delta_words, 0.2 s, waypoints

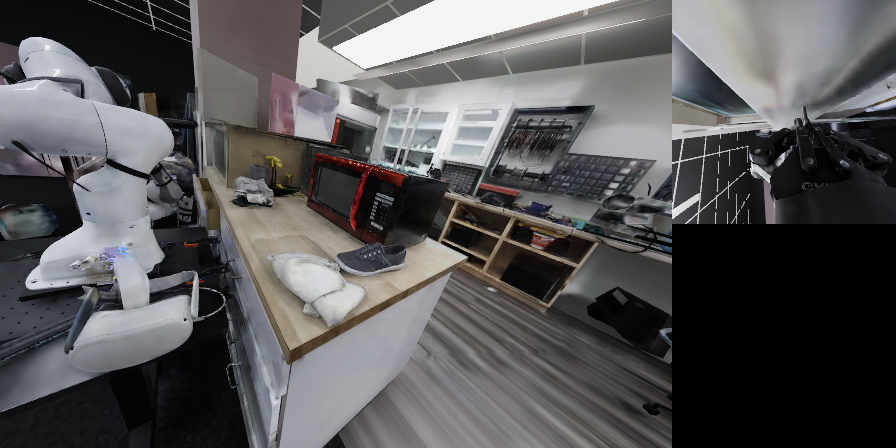R -790 436 1086, -4 8 100, -13 99 -9, 10. Camera 317, 7 36 93, 98 -19 0

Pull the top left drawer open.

R left 82 near 61 ccw 2 close 10
